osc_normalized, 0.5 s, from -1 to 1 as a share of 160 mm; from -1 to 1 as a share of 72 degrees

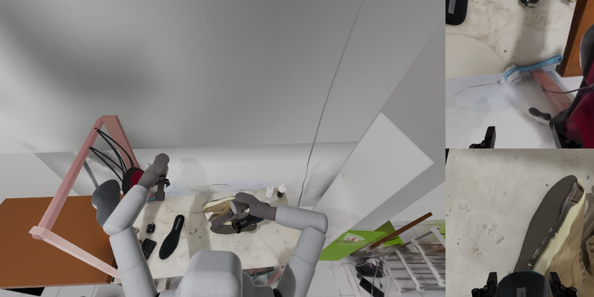R 369 -94 163, 0 7 -100, 92 39 3, 63. L 578 344 288, 16 34 -93, -15 94 31, 70. Camera -63 -34 1227, 71 -1 -71, -3 -100 -2

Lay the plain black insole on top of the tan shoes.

[0.293, 0.632, -0.090, 0.025, 0.034, -0.336, -0.41, 0.000, 0.000, 0.000, 0.000, 0.000, 0.000, -1.00]
